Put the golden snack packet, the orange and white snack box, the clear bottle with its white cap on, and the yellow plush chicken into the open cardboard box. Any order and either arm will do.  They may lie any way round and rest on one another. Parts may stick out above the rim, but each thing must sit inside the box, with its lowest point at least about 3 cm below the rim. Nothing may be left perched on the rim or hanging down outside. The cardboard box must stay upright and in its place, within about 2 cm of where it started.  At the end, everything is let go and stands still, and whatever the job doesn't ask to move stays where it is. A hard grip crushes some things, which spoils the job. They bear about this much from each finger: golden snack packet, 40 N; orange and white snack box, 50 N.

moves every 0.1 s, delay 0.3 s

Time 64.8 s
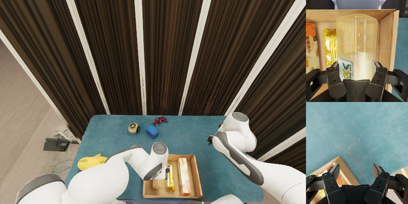C548 R600716346500600500585500447066e598621230 L507743316500600496400500501057e435613254

L500550499
L501538499
L501532499
L502527499
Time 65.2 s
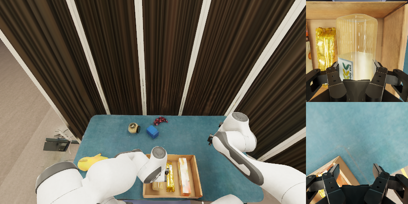C548 R600716346500600500585500447066e598621230 L506753315500600496400500500057e443611261

L503524500
L503521500
L503519500
L503516500
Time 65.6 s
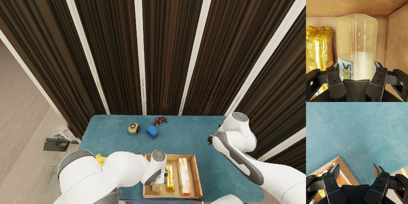C548 R600716346500600500585500447066e598621230 L506764315500600495400499500057e453612271

L503515500
L503514500
L503513500
L503512500
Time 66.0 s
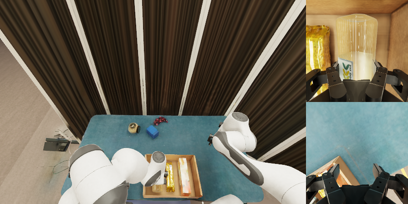C548 R600716346500600500585500447066e598621230 L506769315500600495400499499057e458613275

L503509500
L503506500
L502504499
L502503499
